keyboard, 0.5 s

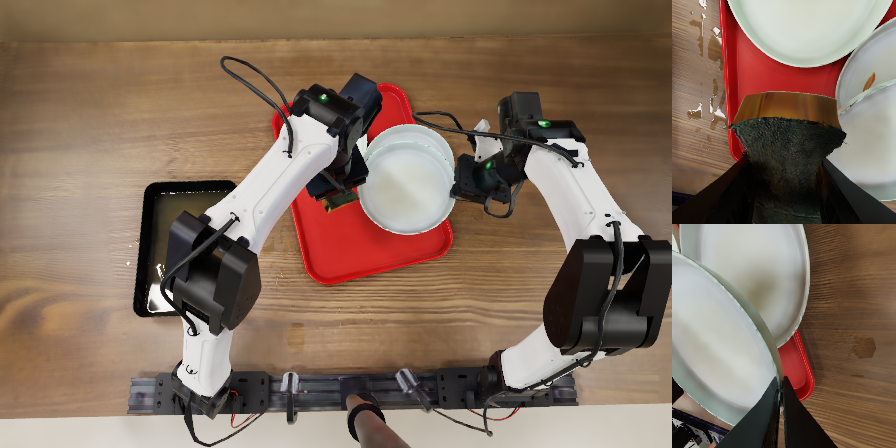R 220 799 313, -35 94 6, 93 35 -11, 3. L -1 760 309, 3 100 1, 92 -3 40, 45. Camera 894, 0 95 30, 100 0 0

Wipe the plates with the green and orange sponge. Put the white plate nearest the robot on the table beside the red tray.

R> d55 f1 s5 e5 j1 x3 L> f2 s1 x4
